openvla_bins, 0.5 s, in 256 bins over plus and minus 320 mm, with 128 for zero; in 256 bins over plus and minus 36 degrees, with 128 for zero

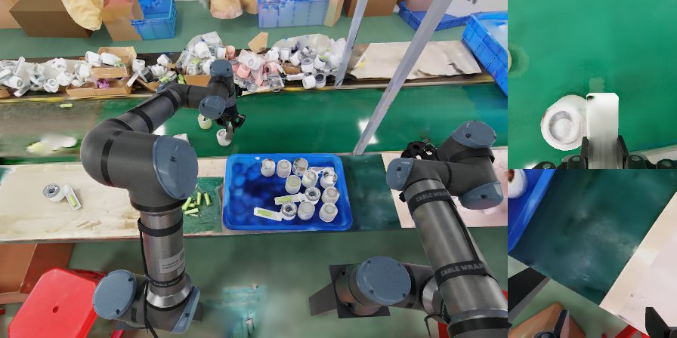R 509 80 875, 2 51 86, 84 -48 27, 71. L -98 -167 1131, 3 51 86, 98 14 -11, 27. Camera 975, -2 -51 -86

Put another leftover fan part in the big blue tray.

128 128 128 128 128 128 207 168 171 100 130 157 176 30
